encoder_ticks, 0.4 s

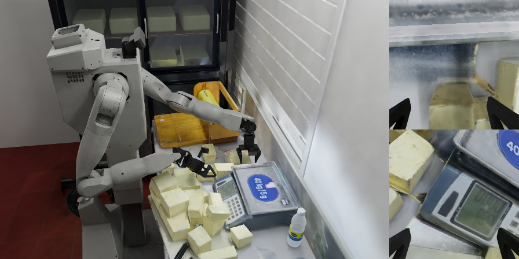R joints 26 -10 0 128 30 -46 27, 437 -237 134, 76 3 -64, 34 -87 36, 89. L joints 49 2 -52 -51 -34 31 77, 678 -125 87, -2 -25 -97, -100 7 0, 79. Camera 167 -1532 1306, 12 82 -56, 99 -15 0
2342,1937,2052,3504,2394,1522,2356,89,2604,2065,1460,1466,1661,2401,2924,79

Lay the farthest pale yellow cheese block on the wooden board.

2345,1938,2052,3503,2394,1526,2354,89,2599,2053,1463,1504,1665,2379,2898,79
